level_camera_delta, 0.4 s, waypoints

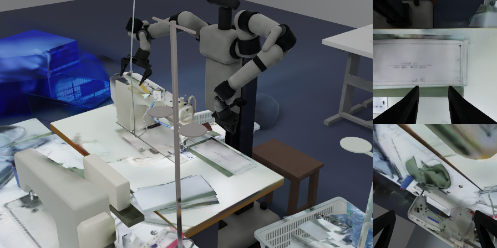R -237 756 1854, -43 82 -37, 90 34 -29, 89. L 182 920 1689, 30 93 24, 62 1 -79, 33. Camera 1085, 0 47 88, 100 0 0

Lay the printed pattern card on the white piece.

L500498503500499500501
